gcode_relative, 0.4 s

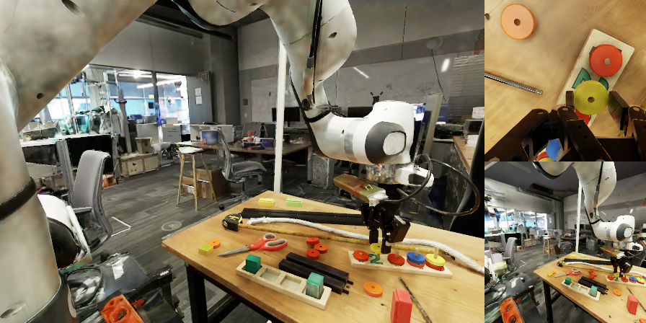R 666 -96 56, -2 0 -100, 50 86 -1, 35. Camera 65 -299 395, 62 76 -21, 77 -64 -3

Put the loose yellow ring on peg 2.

G91 G1 X-0.5 Y-0.1 Z-1.7 A0.0 B0.0 C0.0 S0.0
